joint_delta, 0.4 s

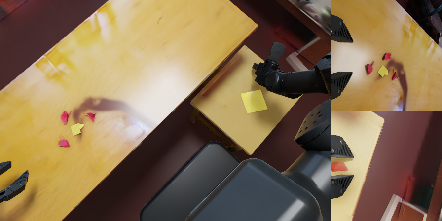R joints -3 -60 62 -66 -134 -25 -25, 226 -644 -258, 19 -47 -86, -93 -38 0, 32. L joints -30 56 -15 -79 13 18 -81, 505 344 113, 24 -66 -71, -94 -34 0, 56. Camera 198 21 904, 16 -16 -97, -69 -72 0

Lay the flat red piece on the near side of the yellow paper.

R504494498491496501502475 L500500500500500500500501
